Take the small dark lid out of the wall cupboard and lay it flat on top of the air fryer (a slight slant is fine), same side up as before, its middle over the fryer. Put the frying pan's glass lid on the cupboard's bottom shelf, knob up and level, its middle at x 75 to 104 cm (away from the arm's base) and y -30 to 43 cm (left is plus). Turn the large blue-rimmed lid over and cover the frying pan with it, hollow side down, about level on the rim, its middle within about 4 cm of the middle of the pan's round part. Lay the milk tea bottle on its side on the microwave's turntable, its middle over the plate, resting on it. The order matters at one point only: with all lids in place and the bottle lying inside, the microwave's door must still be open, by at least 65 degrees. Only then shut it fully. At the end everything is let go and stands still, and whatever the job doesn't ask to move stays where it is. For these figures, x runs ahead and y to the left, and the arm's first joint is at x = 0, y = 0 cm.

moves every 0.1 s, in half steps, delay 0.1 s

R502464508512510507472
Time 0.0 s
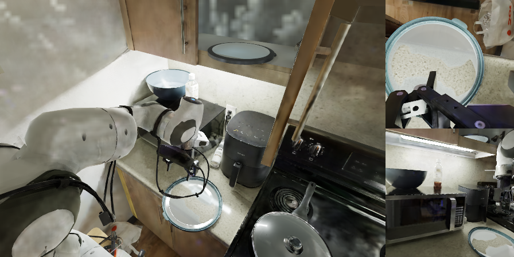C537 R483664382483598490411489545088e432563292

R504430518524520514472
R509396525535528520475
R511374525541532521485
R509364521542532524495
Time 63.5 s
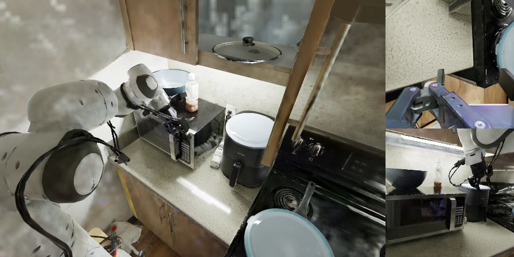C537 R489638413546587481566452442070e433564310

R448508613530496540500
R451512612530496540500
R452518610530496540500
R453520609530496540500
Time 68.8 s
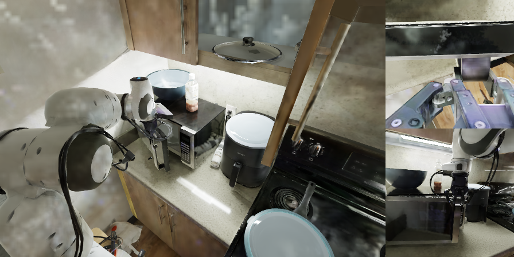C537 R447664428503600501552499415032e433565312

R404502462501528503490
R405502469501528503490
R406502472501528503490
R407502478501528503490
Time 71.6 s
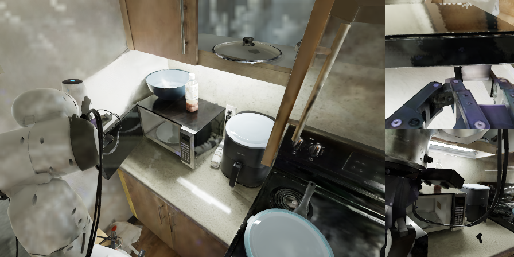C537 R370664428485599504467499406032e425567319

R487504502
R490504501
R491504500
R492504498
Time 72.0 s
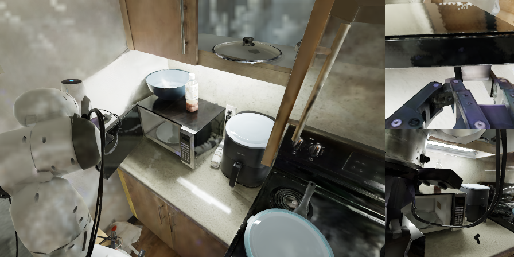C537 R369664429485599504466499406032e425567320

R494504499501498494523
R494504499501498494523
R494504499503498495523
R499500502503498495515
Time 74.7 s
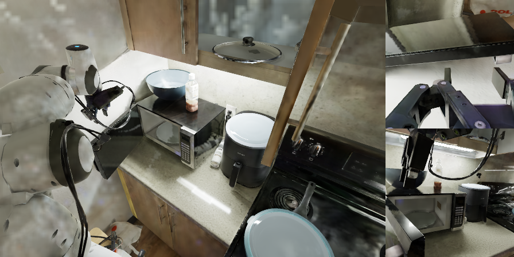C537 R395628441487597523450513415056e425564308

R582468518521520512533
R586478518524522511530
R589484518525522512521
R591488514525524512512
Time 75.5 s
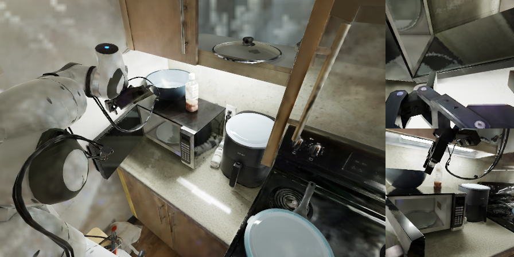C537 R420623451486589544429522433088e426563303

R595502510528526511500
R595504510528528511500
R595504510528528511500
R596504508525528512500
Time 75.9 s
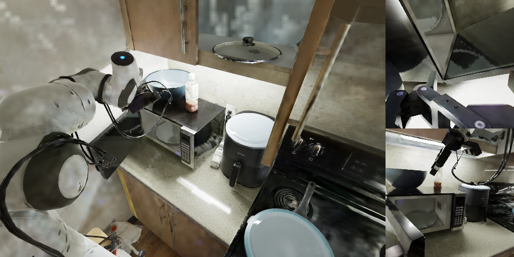C537 R434623456487582556419524446088e427563302

R596504508525528512500
R597504511525528512500
R597506515525528512500
R598508518525526512500
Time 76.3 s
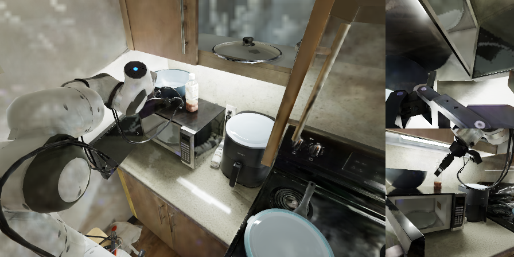C537 R448623459491574567411524462088e429563303

R600510522525526512500
R602510523525526512500
R602510523525526512500
R600508526523526513500
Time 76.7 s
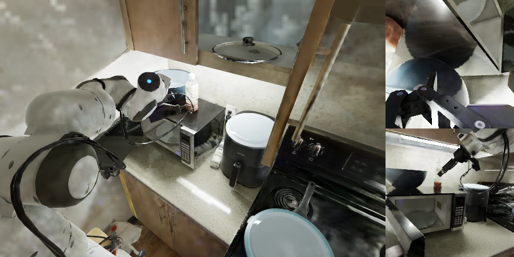C537 R462624463495565576405520476088e432564307

R598504530523524513500
R599498535523522513500
R601496541523522513500
R604494544520520514500
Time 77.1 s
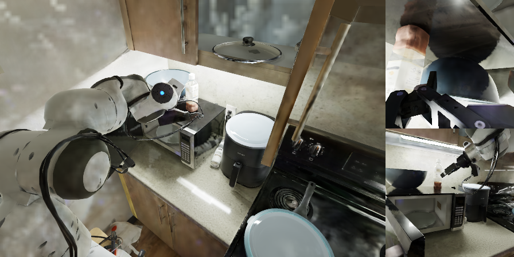C537 R475625467498557582401513489088e435565312

R598492546518516513500
R578494537514512508500
R568494534512508507500
R558492528511506509500
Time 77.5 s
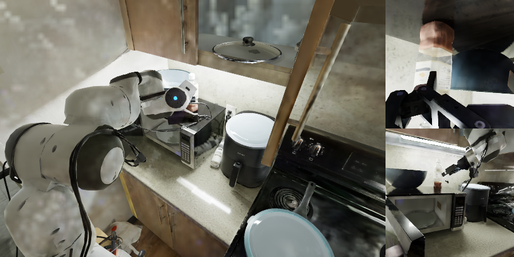C537 R486624473501551586400507496088e439567318

R553492525511504509500
R548492520509502508500
R540494515507500504500
R534496512505500503500
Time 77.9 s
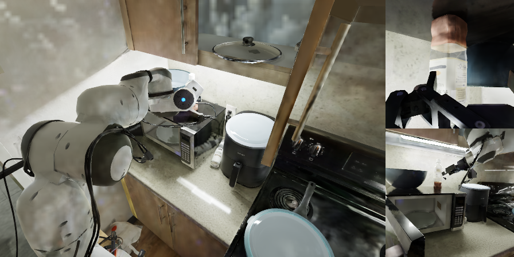C537 R492623476500548588400503498088e442568322

R529498509505502503500
R527498508505502503500
R528498507505502503500
R528498507505500503500
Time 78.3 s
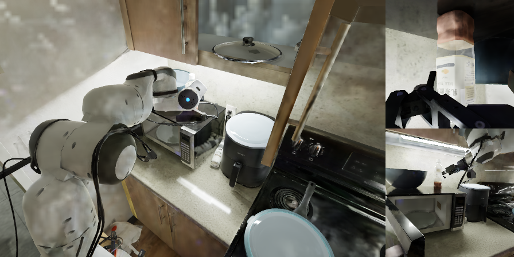C537 R495623478499546589400501499088e444569324

R529498505505500503500
R524500502
R518500501
R514500499
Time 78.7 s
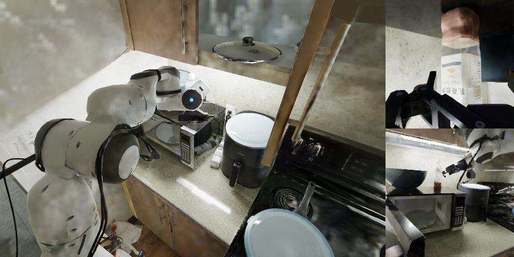C537 R497622479498545589400499499088e445570325

R511500497
R511502497
R509502496
R509502496
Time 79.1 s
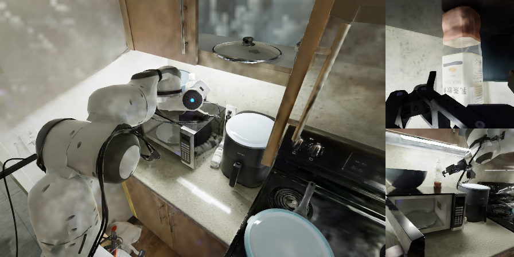C537 R497622479498545589400499499088e445570325

R506502497
hold
hold
R495500502
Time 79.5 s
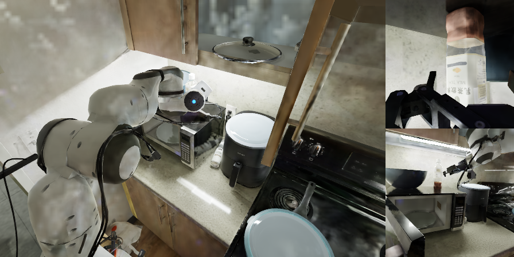C537 R499622479499544590400500499088e445570325

hold
hold
hold
R504500497
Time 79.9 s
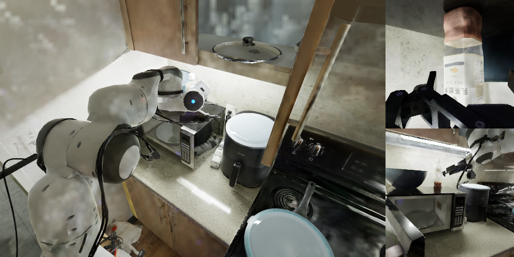C537 R498623479498544590400500498088e445570325

hold
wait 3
R502508529506502501500
R502514554511502501500
R504514555510500499500
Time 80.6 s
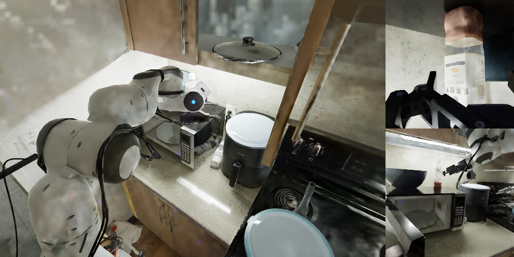C537 R498623482498542591400498498088e446571328

R506518563505502498500
R509516562
R507512561
R505510556
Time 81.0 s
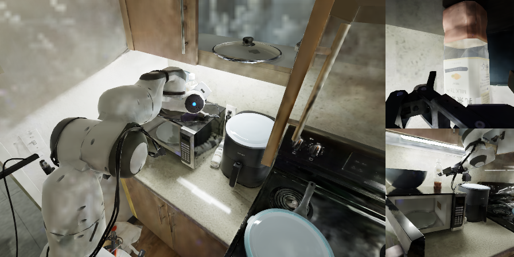C537 R498625488497540592400498498088e448574332

R507506541
R506504533
R507502529
R507502529
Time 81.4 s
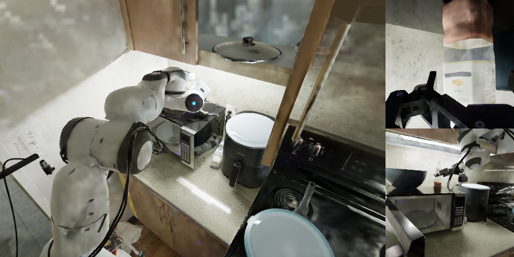C537 R498626493497539592400499498088e449577337

R505504528
R505504524
R506506522
R505504524
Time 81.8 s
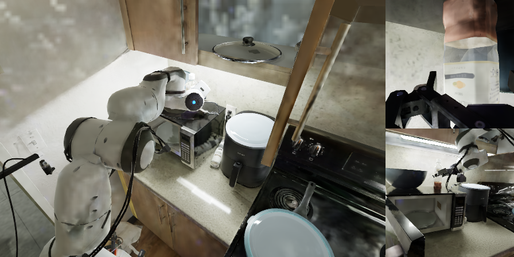C537 R498627496497539592400499497088e450579339

R505504519
R505502516
R506502510
R505500507
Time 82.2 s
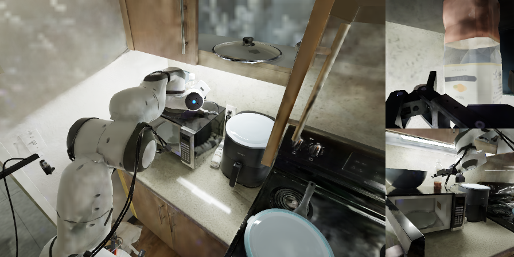C537 R498627497497539592400499497088e450580340

R506500506
R504500505498504499460
R502500505500502500460
R500502504500502500460
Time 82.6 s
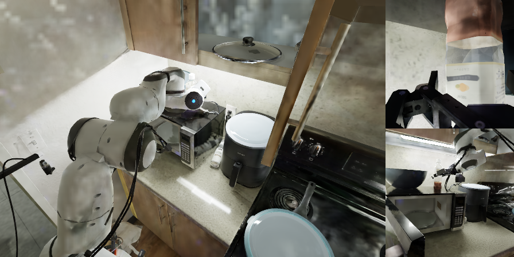C537 R498627498499540592400500499071e450580341

R501502503500500500460
R503502499500500500460
R503502499500500500460
R503502499500500500460
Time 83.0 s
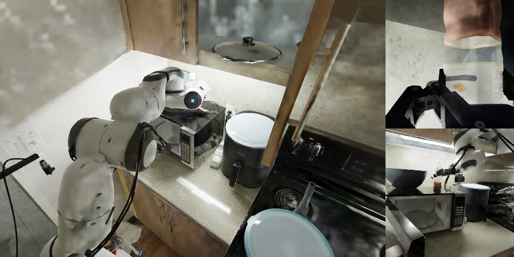C537 R498627498499540592400500499066e450580341

hold
hold
hold
hold
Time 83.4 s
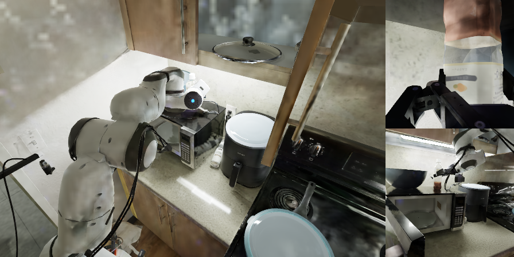C537 R498627498499540592400499499066e450580340

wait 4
R495480476498502503490
R489458455496504507490
R467456436489514519490
R443458422482522531490
R422468415477528537490
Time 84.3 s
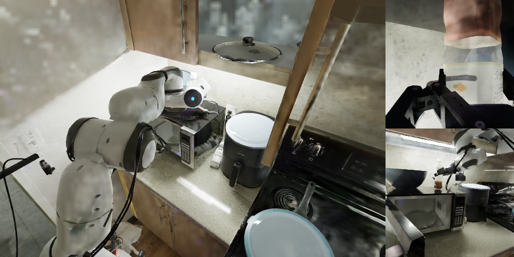C537 R498625495501543590400493505066e448578338

R412480412475530541490
R413492410476532542490
R419498407476534544490
R425500405476534544490
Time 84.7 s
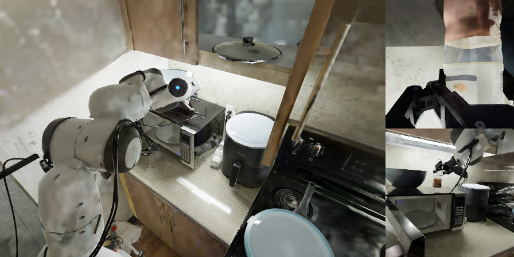C537 R486623488504554584405475521066e442572331

R427500406475534545490
R427500406474534547490
R425502405474534547490
R428502404474534547490
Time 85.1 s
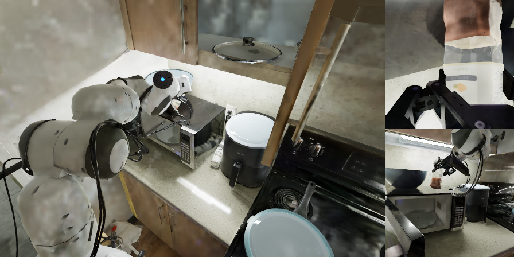C537 R475624481506565576417461540066e438568323

R428502404474534547490
R428504407474534547490
R429506410474534547490
R430512417476534546490
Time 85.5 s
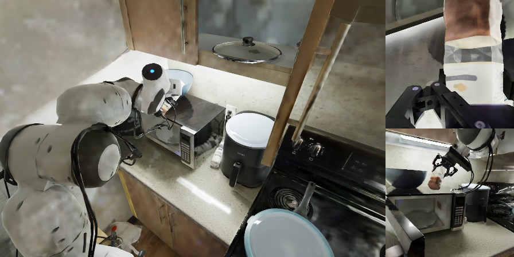C537 R464626471502575566438449559066e436566316

R429516421476534546490
R429524426477536545490
R430528429477538545490
R432534434480538544490
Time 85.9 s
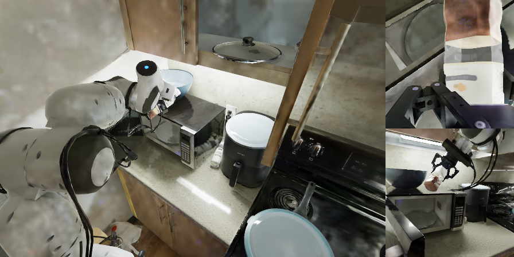C537 R456629466497580560458445572066e435565313

R433540439480540544490
R436550446483542543490
R437558453484542544490
R442568465488544542490
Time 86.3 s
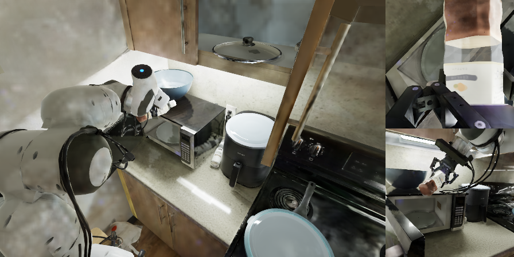C537 R447639462493584554488446583066e434565312

R446574477494544540490
R458580493497544535490
R465586501498542531490
R475586511501540526490
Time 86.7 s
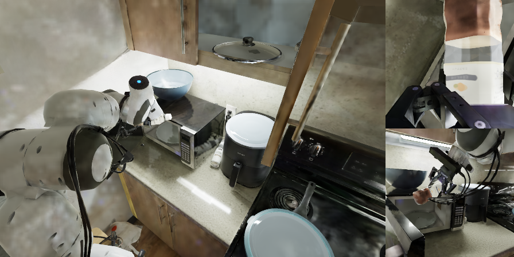C537 R442650462491584553510448585066e433566315

R481586517503538523490
R484584521505536519490
R487582523504536518490
R487582523505536516490
